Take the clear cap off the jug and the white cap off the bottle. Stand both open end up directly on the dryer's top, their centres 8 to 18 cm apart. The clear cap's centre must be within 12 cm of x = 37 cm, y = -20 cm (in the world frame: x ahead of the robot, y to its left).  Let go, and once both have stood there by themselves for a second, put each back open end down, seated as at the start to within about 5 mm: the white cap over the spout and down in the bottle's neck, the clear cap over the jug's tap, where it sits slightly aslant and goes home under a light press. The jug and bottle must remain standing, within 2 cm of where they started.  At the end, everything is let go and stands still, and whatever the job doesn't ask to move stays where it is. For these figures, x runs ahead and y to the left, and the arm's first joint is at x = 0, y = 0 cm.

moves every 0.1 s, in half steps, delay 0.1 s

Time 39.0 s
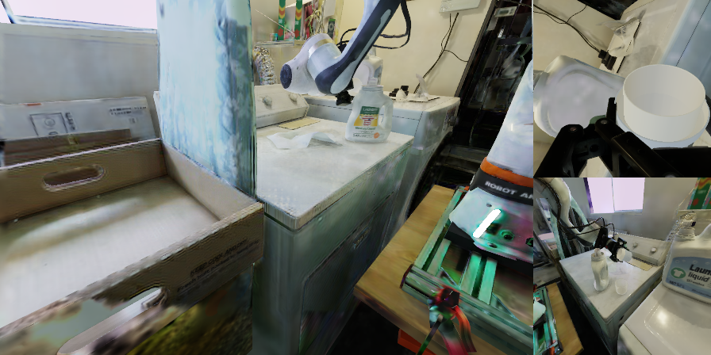C527 R587522483582517555517584448073e595433381

R500544538446502479490
R500544538446500479490
R500546538446500479490
R502548538444498479490
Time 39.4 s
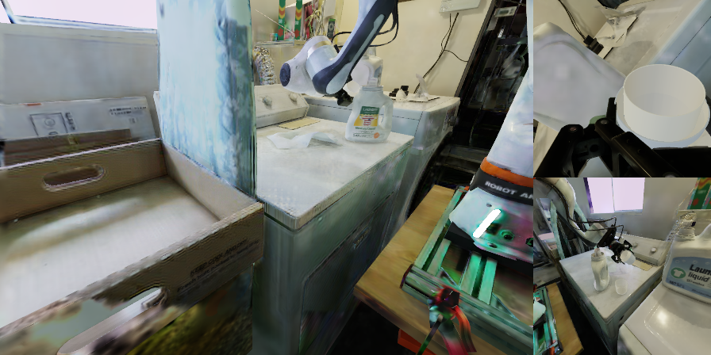C527 R587525488582522552526567431073e595435384

R502550538444498479490
R502552538446496481490
R500556536446496481490
R500560536446494481490
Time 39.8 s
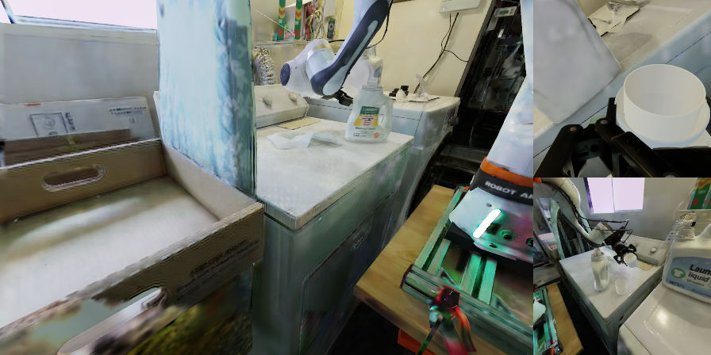C527 R588530492583526550536543417073e594437387

R500564534446492481490
R500568534448492481490
R500578530452492480490
R498582526458494484490
